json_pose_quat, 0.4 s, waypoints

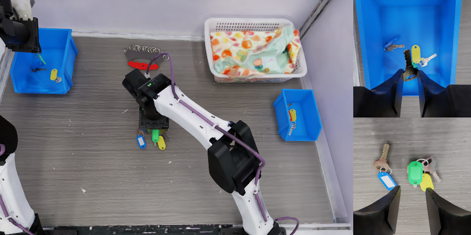R 331 -6 52, 18 -2 -98, 0 -100 2, 37. L 557 372 156, 60 2 -80, 0 -100 -3, 22. Camera 12 -16 849, 41 -7 -91, -1 -100 7
{"right": {"position": [0.331, -0.006, 0.052], "rotation": [0.010, 0.996, 0.000, 0.089], "gripper": 0.037}, "left": {"position": [0.557, 0.372, 0.156], "rotation": [0.014, -0.948, 0.007, -0.317], "gripper": 0.022}}

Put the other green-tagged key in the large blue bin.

{"right": {"position": [0.328, -0.008, 0.025], "rotation": [0.030, 0.997, -0.004, 0.067], "gripper": 0.038}, "left": {"position": [0.558, 0.378, 0.097], "rotation": [0.008, -0.964, 0.000, -0.267], "gripper": 0.016}}
